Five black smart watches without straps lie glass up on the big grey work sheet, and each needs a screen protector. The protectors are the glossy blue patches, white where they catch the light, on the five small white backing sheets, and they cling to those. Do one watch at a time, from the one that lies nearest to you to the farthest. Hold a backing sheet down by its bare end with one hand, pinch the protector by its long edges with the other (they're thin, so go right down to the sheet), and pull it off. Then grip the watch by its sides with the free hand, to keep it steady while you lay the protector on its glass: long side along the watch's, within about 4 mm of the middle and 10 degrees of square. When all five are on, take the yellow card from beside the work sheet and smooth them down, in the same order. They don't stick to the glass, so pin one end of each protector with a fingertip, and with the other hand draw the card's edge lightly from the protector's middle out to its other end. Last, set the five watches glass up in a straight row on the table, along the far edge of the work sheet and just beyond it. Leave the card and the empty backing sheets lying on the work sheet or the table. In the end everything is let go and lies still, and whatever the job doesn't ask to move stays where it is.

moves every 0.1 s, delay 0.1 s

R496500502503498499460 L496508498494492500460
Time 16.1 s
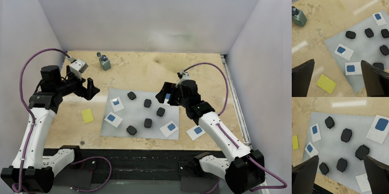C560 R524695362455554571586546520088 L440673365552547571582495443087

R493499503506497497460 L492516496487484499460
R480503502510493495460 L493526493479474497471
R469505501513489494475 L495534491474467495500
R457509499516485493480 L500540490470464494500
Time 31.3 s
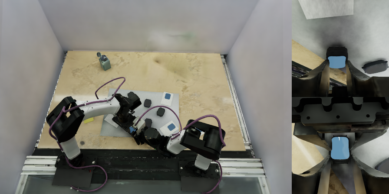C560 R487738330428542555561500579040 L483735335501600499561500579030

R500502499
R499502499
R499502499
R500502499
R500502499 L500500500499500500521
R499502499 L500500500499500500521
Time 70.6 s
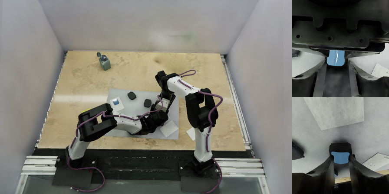C560 R524737363499600499589500454030 L524738360535554577591500459040

R502497501501495500500
R501497501500496500500
R501497501500496500500
R501497501500496500500
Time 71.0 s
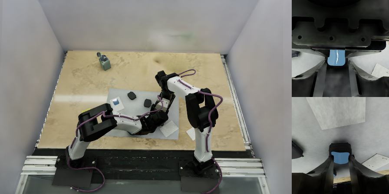C560 R524737362499600499590500456030 L524738360535554577591500459040

R501497502
R500497502
R500497503
R500497503
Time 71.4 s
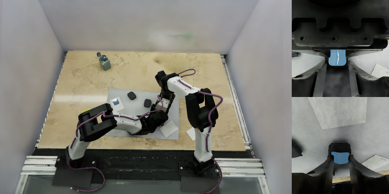C560 R524737362499600499591500459030 L524738360535554577591500459040

R500498502
R500499501
hold
hold
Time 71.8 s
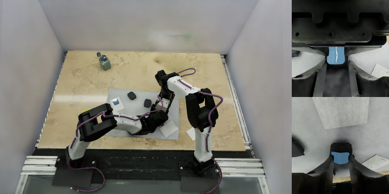C560 R524736363499600500591501459030 L524738360535554577591500459040

hold
hold
hold
hold
hold
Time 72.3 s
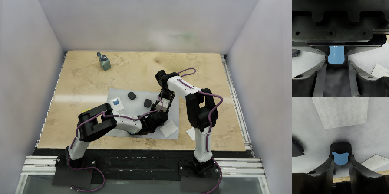C560 R524736363499600500591501459029 L524738360535554577591500459040

hold
R500500500500501500523
R500500500500501500524
R500500500500501500517
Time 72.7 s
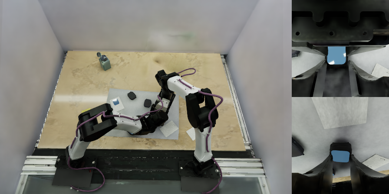C560 R524736363499600500591501459043 L524738360535554577591500459040

hold
hold
hold
hold
R499497502501500500500 L501499500500500500526
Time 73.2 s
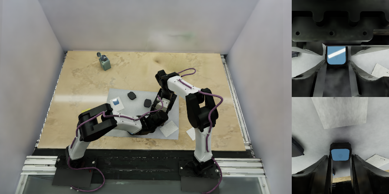C560 R524736363499600500591501459052 L524738360535554577591500459040

R498493505502500501500 L501499500500500500526
R504485499498499499500 L501496500501500499521
R510478492494498497500 L501494500
R513469500495497498500 L501486499
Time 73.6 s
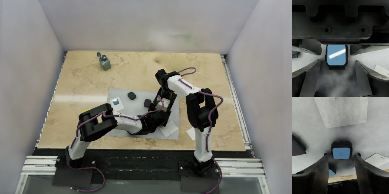C560 R524734364499600500591501459052 L524738360534553577591501459065

R514464510497495499500 L500478499500499499500
R517472526498493501500 L502460497501500498500
R519485535497491502500 L503443495502501496500
R523503537493489501495 L508444502503505495500
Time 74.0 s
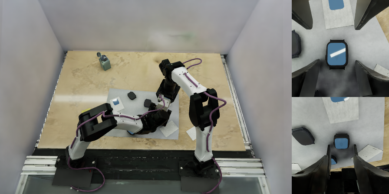C560 R527721372497600503591504459052 L524737360533555577591503459065

R525513535491487500495 L514450511503509495500
R522513530492486501500 L521466527503512497460
R519509527494486501500 L522479539503514499460
R513508526499487502500 L520487549503511501469
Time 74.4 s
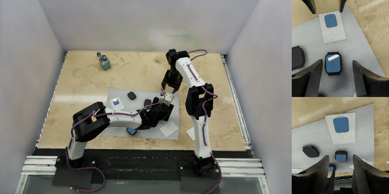C560 R534723388496600500593504464048 L529725365540551576588500453041

R507509528504488503500 L518496550502510502500
R500514514504490501500 L517498538503507499500
R495516503504491500500 L517497527504505495500
R493522493501494498500 L510509509503502495500
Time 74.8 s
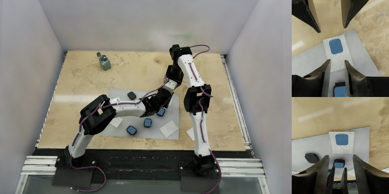C560 R537725395494600503595507470048 L532725381543550575586502449024

R495521491501496496500 L507518498503500495500
R493515498504497497500 L505519494502499496500
R493515502504497497500 L501520492502499497500
R495511504504498497500 L500516492
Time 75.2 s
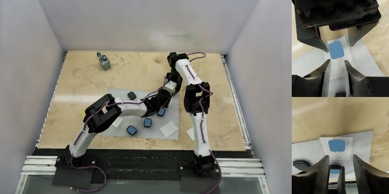C560 R537735390496600495596502472048 L534732384544548576586501449024

R498509505504499497500 L500511492
R499508503503499497500 L500505494
R499508501502499497500 L500502494
R498506501502499497500 L499502493
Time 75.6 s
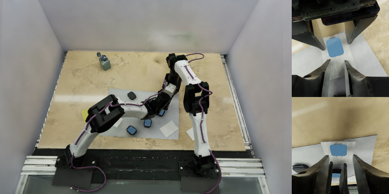C560 R537737390497600496596502472048 L534735383544548576586501449024

R498506501502499497500 L498503493
R498506500502498497500 L498504492
R498505500502498498500 L498503493
R499505500502498498500 L498502493
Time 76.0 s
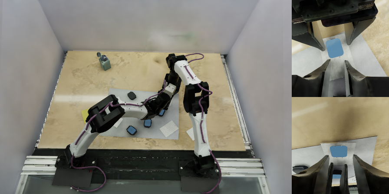C560 R537737390497600497596502472048 L534736383544547577586501450024

R498503501502498498500 L498502492
R498502501502498498500 L498502493
R498500501502498498500 L499501493
L500497496
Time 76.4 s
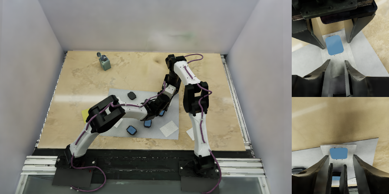C560 R536739390498600497596501473048 L534737382544547576586502450024

L500495499
R502497502 L500495500
R502496502 L500495500
R501496501 L500495500
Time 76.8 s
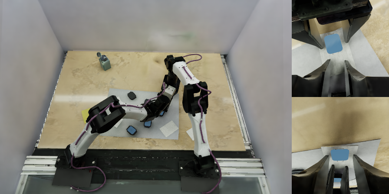C560 R536739390499600497596500474048 L534737381544547577587501450024

R501496501 L500496500
R501496501 L499496500
R501497501 L499496500
R500497501 L499496500
L500496500
L500496500
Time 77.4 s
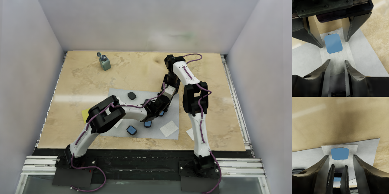C560 R536739390499600498596500474047 L534737381544547577587501450024

L500496501
L501496501
L501497501
hold
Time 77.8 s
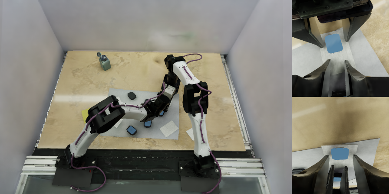C560 R536739390499600498597500474047 L533737381544547577587501450024

hold
hold
hold
hold
hold
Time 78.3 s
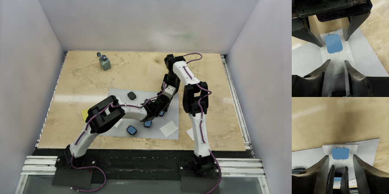C560 R536738391499600499597501474047 L533737381544547577587501450024

hold
R500502500 L502500500
R500503501501501500500 L503501500
R499504501 L502503500
R500505500 L503505499
R500506498 L497517495497501504500
R501506497 L492529491495501507500
R501509496 L486541487492501511500
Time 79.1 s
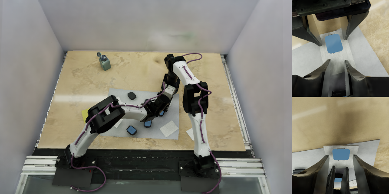C560 R536739392499600500597501474047 L533737381544547577587501450024

R501511496 L482551484490502514500
R501509497 L483549484491502513500
R501506498 L483548484491502513500
R501506498 L483548485491502513500
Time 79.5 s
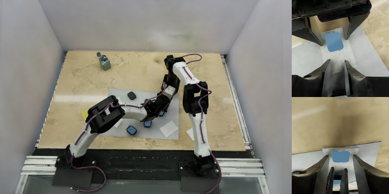C560 R536740391499600500597501474047 L533738381543548576587501450024

R500506498 L483548485491501513500
R500506497 L483548485491501513500
R500506498 L483548485491501513500
R501506498 L484546485492502512500
R501506498 L484545486492501512500
R501506498 L484545486492501512500
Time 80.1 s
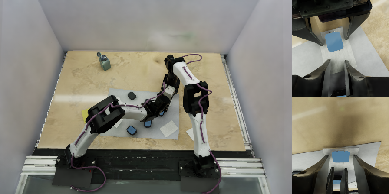C560 R536740391499600500597501474047 L533738381543548576587501450024

R500505498 L483545486492501512500
R501505498 L483545486492501512500
R501505498 L483545486492501512500
R501503498 L483545486492501512500
R500500498 L483545486492501512500
R500500498498500499481 L483545486492501512500
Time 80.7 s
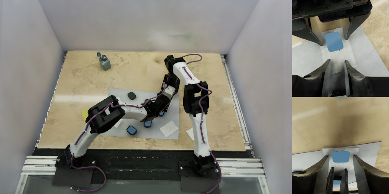C560 R536740391499600501597501474047 L533738381543548576587501450024

R500500498498500499481 L484545486492501512500
R499500499499500500486 L483545486492501512500
L484545486492501512500
L484545486492501512500
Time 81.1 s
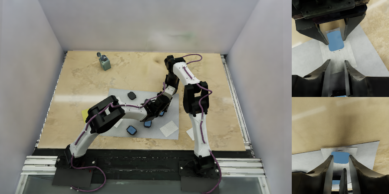C560 R536740391500600500597500474031 L533738381543548576587501450024

L483545486492501512500
R498496502 L483545486492501512500
R498493504501500501500 L483545486492501512500
R501484493495500500500 L483545486492501512500
R506477477488500498500 L484545486492501512500
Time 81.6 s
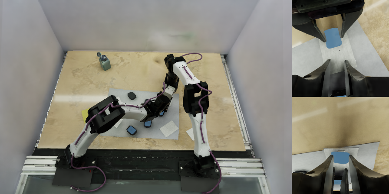C560 R536739393499600502596501474031 L533738381543548576587501450024

R507465486492499499500 L483545486492501512500
R506458499497499500500 L483545486492501512500
R505468509502499501500 L489534490494501509500
R504481512504498502500 L494523493497501505500
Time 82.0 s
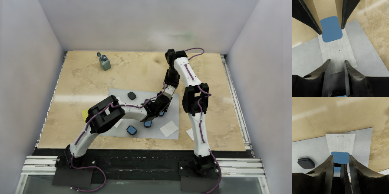C560 R536728394499600503596502474031 L533738381543548576587501450024

R507497504500499501500 L503503498500500500500
R507503504500498501500 L511484504504500495500
R505503504 L510477503503500496500
R503502501 L510471503502500496500
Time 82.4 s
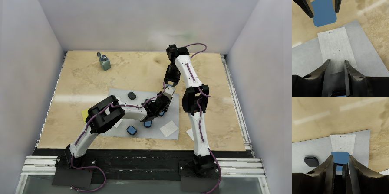C560 R536725397498600507596504473031 L533738381543548576587501450024

R497499496498498501500 L505462502503499496540
R492496492497499502500 L501453502503497495540
R477493484496499503500 L485450500504492495531
R464491477495500504500 L471449500505486494500
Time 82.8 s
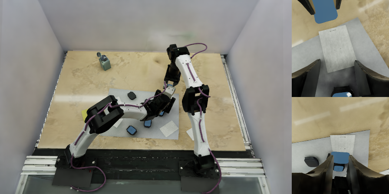C560 R536724397498600507596504473031 L532736380541551575587503450063

R440491464493498504500 L447454495505480496500
R424489454492496504500 L430462491504477498500
R423489457496495505500 L432467491505478497500
R430490465501495505500 L443468495506480494500
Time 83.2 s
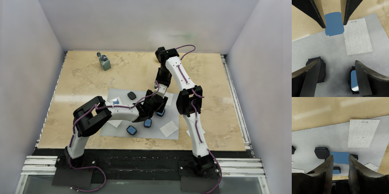C560 R519724389496600502597504477031 L516729375529552580593505462065

R457497477503498503500 L469478501508485491500
R477500489506501501500 L488490504509489490500
R493504499505503500500 L499500506508491490500
R498509504504503499500 L503505508508492491500
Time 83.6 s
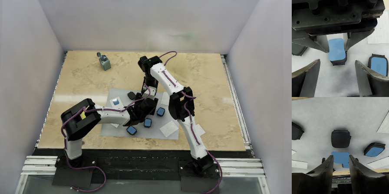C560 R505728377497600497598502482031 L504728372521551584596505473065

R499510505504502499500 L505507507507494493500
R501511502502501498500 L504509505506495495500
R502510500 L503503505505496495500
R501504502 L504497506505496494500
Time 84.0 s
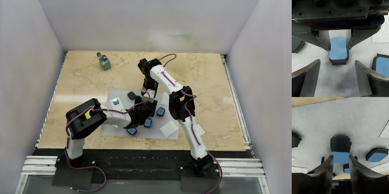C560 R505732377498600498598501480031 L504734372519550585597505476065

R501503501 L504494506505496494500
R501502500 L504494506505496494500
R502501500 L503495506505496495500
L503495505505497496500
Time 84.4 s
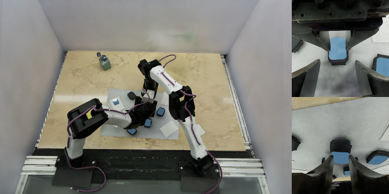C560 R505734377498600498598501480031 L504735372519549585597503477065

R501498501 L503493505505497496500
R501497500 L503492505505497496500
R502497500 L503492506505497496500
R501497500 L503492506505497496500
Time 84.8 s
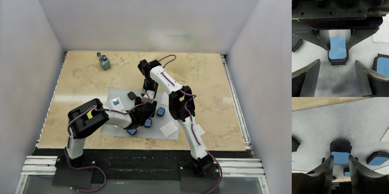C560 R505735378499600498598501480031 L504735372519548585597503477065

R500495500 L503493505504497496500
R499493501 L502495503503498497500
R499493501 L501497502
R499493501
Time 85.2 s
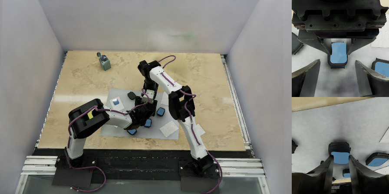C560 R505735377500600498598500480031 L505734373518545588598501479065

R500494501
R500497501
hold
R500502500 L499502499
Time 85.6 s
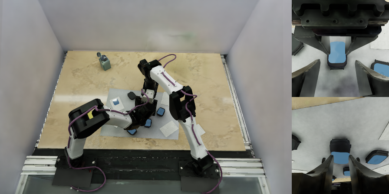C560 R505733378499600500598501480031 L505733374518544588598500480065

R500502499
R500502499
R500502500
hold
R500502500
R500502500
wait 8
R500502500
R500503499
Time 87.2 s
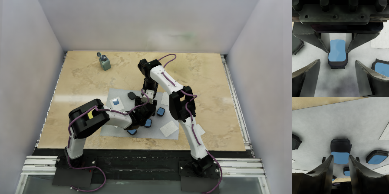C560 R505733378498600500598502480031 L505734373518544588598501480065

R501503499
R501503499 L502501501
R501503499 L502504503501500499500
R501503498 L502508503
R501503498 L502510503
R501503499 L502507503501500499500
R501503498 L502503504
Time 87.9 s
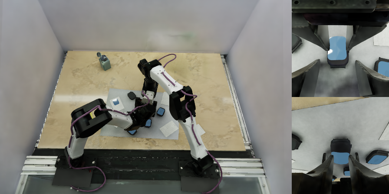C560 R505733378498600500598502480030 L504737373517545588598502480065

R501503498 L503499504
R501502498 L502500503
R501501498 L502500503
R501501499 L502500503
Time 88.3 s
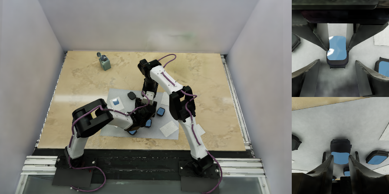C560 R505733378499600500598501480030 L505738373518545588598501480065

R500502500 L502500502
R499502501 L502500502
R499505500 L501500502500500499470
R499507499 L501499501500500500470
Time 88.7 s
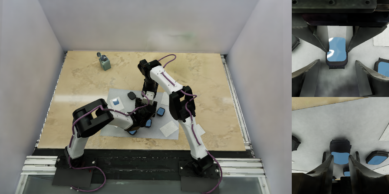C560 R505734378499600499598501480030 L505738373518544588598500480061

R499506499 L500499501500500500478
R499505499500501500500 L500499501500500500495
R497500502 L500499501500500500495
R496498503 L500500501500500500495
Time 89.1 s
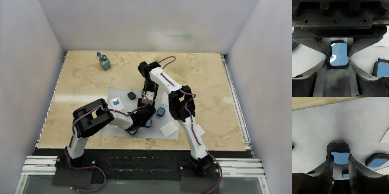C560 R506737376500600497598499480030 L505738374518544588598500479040

R497498502 L500499501500500500505
R497499502
R497498502
R497498502
R497498502
R497498502
R497498502
R497498502
R497498502
R497498502
R497498502
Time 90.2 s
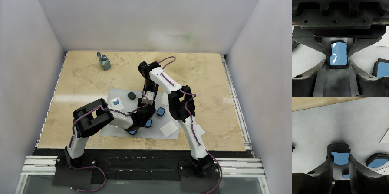C560 R506737376501600497598499479030 L505738374518544588598500479040

R497498502
R497498502
R497498502
R497498502
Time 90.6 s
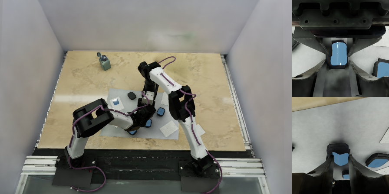C560 R506737376501600497598499479029 L505738374518544588598500479040

R496498503
R495498503502501502500
R495498503
R496498503
R496498504
R496498504
R496498503
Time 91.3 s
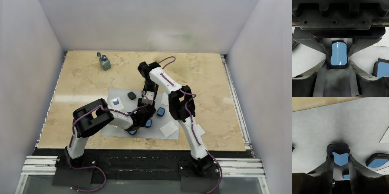C560 R506737376501600498598498478029 L505738374518544588598500479040

R496498503
R496498504
R496498504
R496498503
R495497503502501502500
R495498503
R495498503
R496498503
R495497503
R496498503
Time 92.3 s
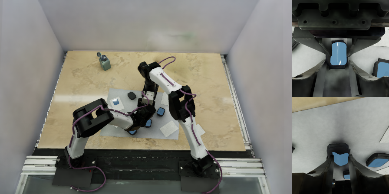C560 R506737377501600498597498477029 L505738374518544588598500479040

R497498502
R498498501
hold
R501498500
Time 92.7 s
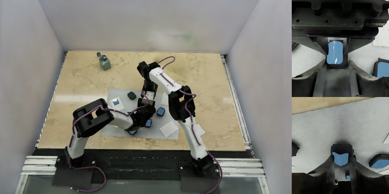C560 R504737377500600500597500477029 L505738374518544588598500479040

R502498499
R502498499
R502498499
R502498499
R502499499
R502498499
R502499499
R502498499
R502499499
R502499499
R502498499
R502499499
R502499499
R502499499
R502499499
R502499499
R503498499
R503498498
